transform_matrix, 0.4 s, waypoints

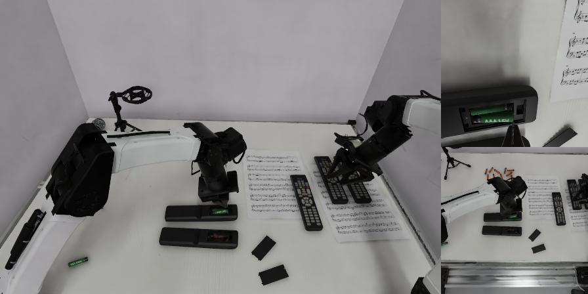R 330 -309 135, 0 50 -87, 0 87 50, 44. L 300 -10 56, 4 -24 -97, 3 -97 24, 0. Camera -176 7 670, 76 0 -65, 1 -100 2
right matrix: -1.000 -0.003 0.000 0.330 -0.002 0.868 0.497 -0.309 -0.001 0.497 -0.868 0.135; gripper: 0.044
left matrix: 0.999 0.026 0.042 0.300 0.035 -0.970 -0.240 -0.010 0.034 0.241 -0.970 0.056; gripper: 0.000

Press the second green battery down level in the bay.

right matrix: -1.000 -0.002 0.000 0.330 -0.002 0.867 0.499 -0.309 -0.001 0.499 -0.867 0.135
left matrix: 0.999 0.048 0.025 0.301 0.053 -0.973 -0.223 -0.007 0.014 0.224 -0.974 0.045
